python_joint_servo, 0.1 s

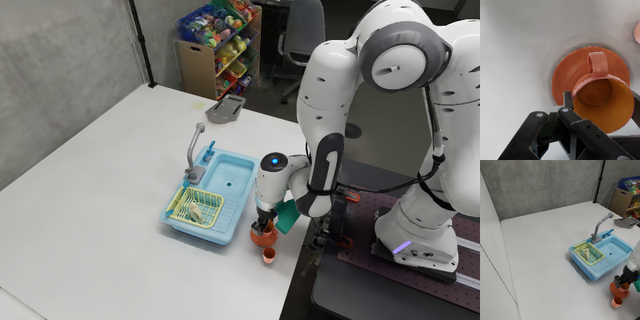R joints 5 32 1 -147 -30 178 53, 396 88 60, -1 0 -100, 27 96 -1, 58. Camera 295 543 907, 27 -62 -74, -92 -40 0
arm.servo_j([0.087, 0.564, 0.023, -2.559, -0.520, 3.105, 0.923])
arm.gripper.move(0.058)

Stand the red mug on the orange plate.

arm.servo_j([0.126, 0.642, -0.014, -2.517, -0.524, 3.146, 0.934])
arm.gripper.move(0.018)
